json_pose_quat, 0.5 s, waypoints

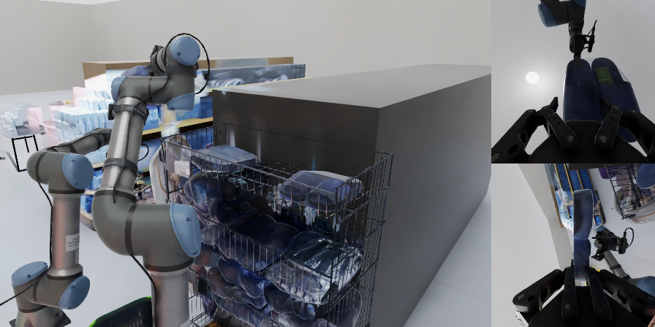R 413 85 1568, 23 95 -23, -25 -17 -95, 19. L 426 240 1460, 4 -54 84, 94 -26 -20, 87. Camera -279 -1003 1648, 69 65 -31, 68 -73 0
{"right": {"position": [0.413, 0.085, 1.568], "rotation": [0.622, -0.763, 0.174, -0.010], "gripper": 0.019}, "left": {"position": [0.426, 0.240, 1.460], "rotation": [0.561, 0.149, 0.239, -0.778], "gripper": 0.087}}

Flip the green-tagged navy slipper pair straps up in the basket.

{"right": {"gripper": 0.000}, "left": {"position": [0.433, 0.215, 1.501], "rotation": [0.543, 0.157, 0.227, -0.793], "gripper": 0.088}}
